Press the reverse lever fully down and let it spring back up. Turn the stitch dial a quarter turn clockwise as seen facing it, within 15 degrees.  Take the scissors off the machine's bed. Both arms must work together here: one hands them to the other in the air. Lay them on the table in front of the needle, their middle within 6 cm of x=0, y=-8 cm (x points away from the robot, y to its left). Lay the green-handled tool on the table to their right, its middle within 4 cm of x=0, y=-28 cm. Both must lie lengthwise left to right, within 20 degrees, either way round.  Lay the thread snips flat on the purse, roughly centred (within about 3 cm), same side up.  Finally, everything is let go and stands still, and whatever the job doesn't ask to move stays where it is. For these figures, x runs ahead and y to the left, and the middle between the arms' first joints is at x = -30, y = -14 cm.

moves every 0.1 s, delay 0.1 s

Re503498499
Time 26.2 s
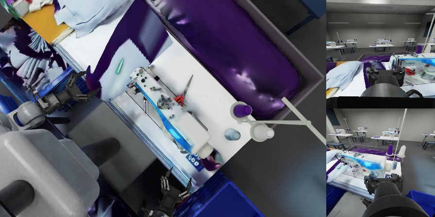C588 R522762195540560569587500450090e425692082 L430760295579526555557499418090e304709204

R501502499497499499500e510492496
R501504498494497499500e522484492
R501505500492495499500e534476489
R500507502491494498500e546469488
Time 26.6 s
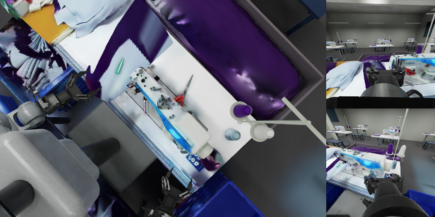C588 R522763195540563567587496452090e431688080 L430760295579526555557499418090e304709204

R496509506490492498500e556465491
R490512511489490499500e565464496
R486514517489488499500e574466503
R479516524490487500500e581470511
